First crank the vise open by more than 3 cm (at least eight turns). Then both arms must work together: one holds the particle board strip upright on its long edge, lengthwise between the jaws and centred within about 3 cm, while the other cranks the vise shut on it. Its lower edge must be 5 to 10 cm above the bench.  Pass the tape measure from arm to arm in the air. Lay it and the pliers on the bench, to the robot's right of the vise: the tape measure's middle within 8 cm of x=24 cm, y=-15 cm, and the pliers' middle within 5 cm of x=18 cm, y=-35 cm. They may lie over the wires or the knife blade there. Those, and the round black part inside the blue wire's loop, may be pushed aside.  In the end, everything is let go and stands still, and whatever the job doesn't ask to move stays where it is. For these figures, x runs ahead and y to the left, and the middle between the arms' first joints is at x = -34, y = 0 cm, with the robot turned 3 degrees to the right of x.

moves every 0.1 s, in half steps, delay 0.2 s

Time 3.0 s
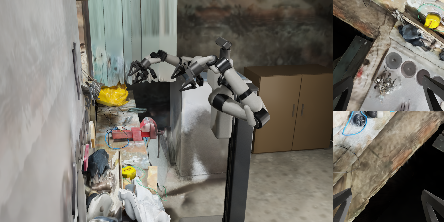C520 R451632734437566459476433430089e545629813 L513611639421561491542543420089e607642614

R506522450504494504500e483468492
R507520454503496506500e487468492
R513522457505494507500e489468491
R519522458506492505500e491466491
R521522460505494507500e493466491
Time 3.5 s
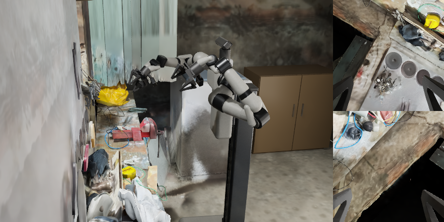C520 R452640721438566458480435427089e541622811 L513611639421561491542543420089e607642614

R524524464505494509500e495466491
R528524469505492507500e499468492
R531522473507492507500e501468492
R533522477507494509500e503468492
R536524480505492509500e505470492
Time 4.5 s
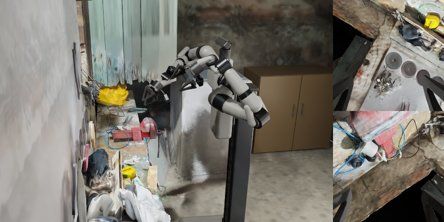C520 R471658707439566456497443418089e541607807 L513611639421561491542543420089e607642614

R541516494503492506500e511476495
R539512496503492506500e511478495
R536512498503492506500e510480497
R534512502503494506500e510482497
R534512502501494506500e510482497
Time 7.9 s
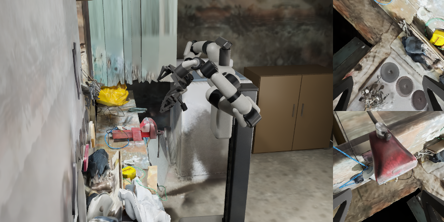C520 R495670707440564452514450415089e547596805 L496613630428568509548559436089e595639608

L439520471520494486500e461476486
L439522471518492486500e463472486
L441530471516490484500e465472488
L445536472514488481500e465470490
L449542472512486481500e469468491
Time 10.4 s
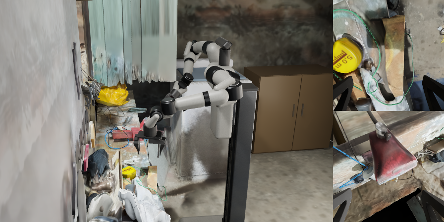C520 R495670707440564452514450415089e547596805 L486679589499600503600501499089e574607603

L501498490e502496500
L501498494
hold
hold
hold
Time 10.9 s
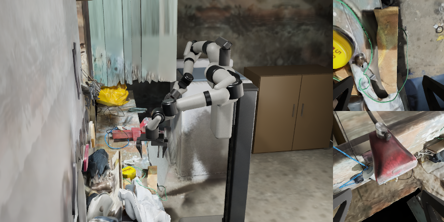C520 R495670707440564452514450415089e546597805 L488680587500600501600500501089e574607603

R498500496494504503495 L499510492500500500495
R495502493487506507495 L502520482500498500495
R493510487475512511477 L507544458500498500480
R490516483462518516480e450560482 L508564445500498500483
R492522477456520515469e439586473 L509574451500496498483
R491518473456518519480 L506574468500498498492
R493518471454520519468 L499562488
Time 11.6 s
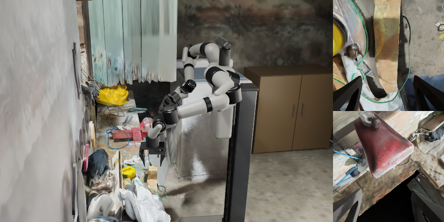C520 R491670705427545449511434426058e541606803 L489688578500600500600500503064e572612603

R493522473452520519480 L498552498
R491518471452520519469 L496540504
R491516473454520519481 L494530499
R504522430476508501493 L496522498
R512526389495496487500 L498520500
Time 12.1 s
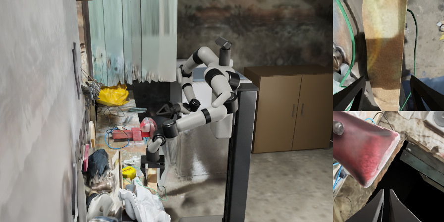C520 R488673701412507453516412455004e531635792 L488701575501600500600499503058e569621604

R511540368502492482500e482568411 L500516500
R508566374504496480500e504584412 L500512498
R507620418509506477500 L500506496
R503642452508510479500
R498630498506516483500
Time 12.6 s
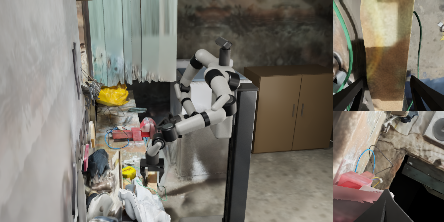C520 R489685676413514453508410458000e529655774 L488705576500600500600500503058e569624604

R499610530505520489500
R497580546505518494500e550544502
R492560553502518498500e545534511
R497536544500512502500
R497534546504510500500
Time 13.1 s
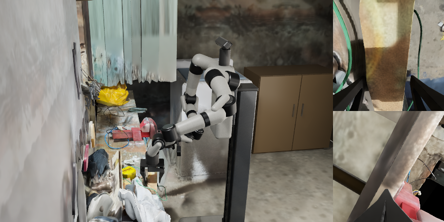C520 R487712679408523467494411454000e540670767 L488705575500600500600500503058e568625604

R491524567501512506500
R484518587499514512500e540512543
R483500613496512514500e545500569
R482478627496508518500
R483430617496500520500
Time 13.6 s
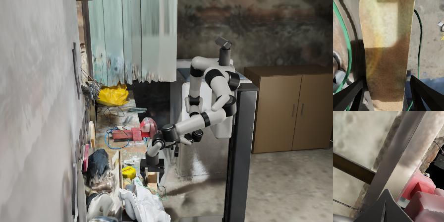C520 R486714694405513473499410457000e547673773 L488705575500600500600500503058e568625604

R500500500500500500500
R500500500
R508520479495500489500
R504500498
R499516506
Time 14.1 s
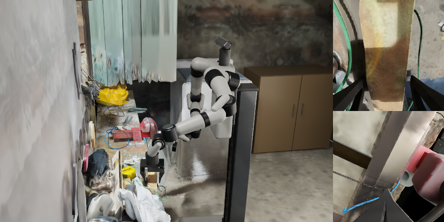C520 R484709703404508474504409459000e549671781 L488705575500600500600500503058e568625604

R499510506
R498508504
R498508504
R500506502
R500504502
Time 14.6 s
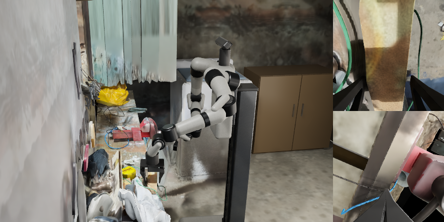C520 R485710702404508473503408460000e550671782 L488705575500600500600500503058e568625604

hold
R492500521504502504500
R485496543505504507500
R486460551501500510500
R493424546497492512500
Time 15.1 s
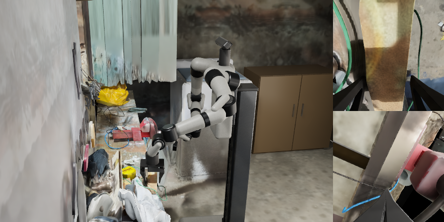C520 R484710705404508474504409458000e550669783 L488705575500600500600500503058e568625604

R494384515494484513500
R496364498496480514500e478424556
R501364454499478508500e466436530
R509384422502478502500
R515420383500480496500
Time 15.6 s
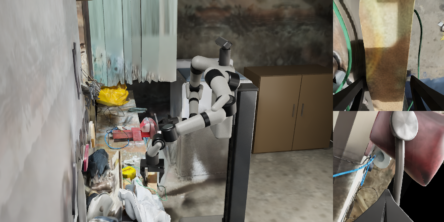C520 R484690710407502465513409461000e547658794 L488705575500600500600500503058e568625604

R520446353501482492500
R524502352502488486500
R525544366504492484500
R521596406506500481500
R500500500500500500500
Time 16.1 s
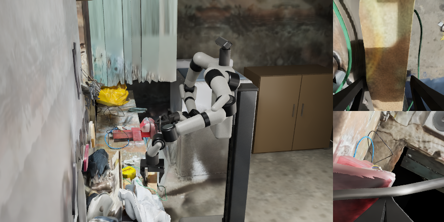C520 R487680683412509454511409459000e537658785 L488705575500600500600500503058e568625604

R500500500500500500500
R484476514499502512500
R497518492
R505498494
R502496496
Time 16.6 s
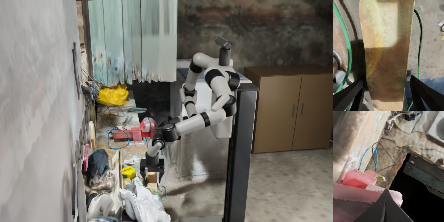C520 R487685679412511454511410457000e537662779 L488705575500600500600500503058e568625604

R502496496
R502496496
R502496496
R502498498
R500498498
hold
R508504479499500494500
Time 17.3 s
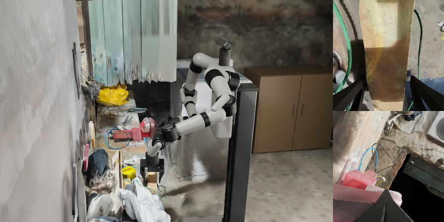C520 R487685679412511454511410458000e538663779 L488705575500600500600500503058e568625604

R517508460499498488500
R515538457502500486500
R509568471503504488500
R507600495507510489500
R498608514507514491500
R496592532505516492500
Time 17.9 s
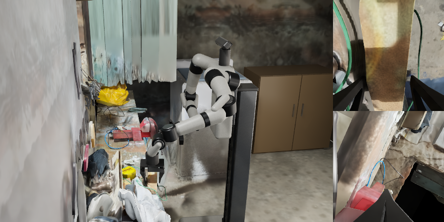C520 R490694672413520456502410456000e539668772 L488705575500600500600500503058e568625604

R495572544502518496500
R493560560504520500500
R490554571504520504500
R488540587503516508500
R487532601503516510500
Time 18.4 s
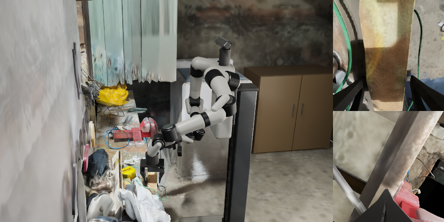C520 R489712679408523468494411455000e547675769 L488705575500600500600500503058e568625604

R484510607500514514500
R484494605498510516500
R483464599496504516500
R483446597496500516500
R484412573496494518500
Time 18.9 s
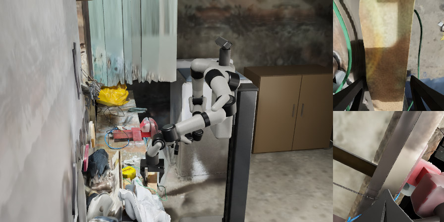C520 R486713702404511475501409458000e552672781 L488705575500600500600500503058e568625604

R482392552498490518500
R488382517498486514500
R495386491499484510500
R500400460501482506500
R505406436502482504500
